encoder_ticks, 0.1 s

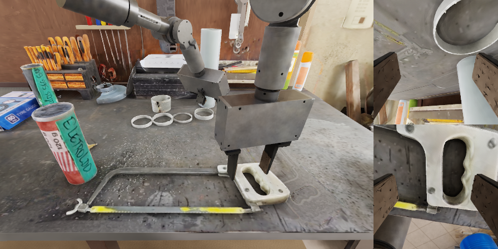R joints 81 72 -42 -103 -6 -63 -133, 344 -132 67, 0 -1 -100, 20 -98 1, 67. L joints -54 80 49 -67 14 -38 -6, 674 -97 64, 45 -35 -82, 62 79 0, 65. Torso joints 0. Base. Head 0 32. Camera 76 -2 342, 85 0 -53, 0 -100 0
2969,2873,1566,871,1976,1333,529,67,1428,2960,2606,1281,2210,1614,1985,65,0,0,0,2048,2048,2407

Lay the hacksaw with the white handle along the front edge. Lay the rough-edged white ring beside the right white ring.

2973,2870,1566,880,1977,1319,529,78,1421,2959,2606,1286,2209,1606,1986,78,0,0,0,2048,2048,2406
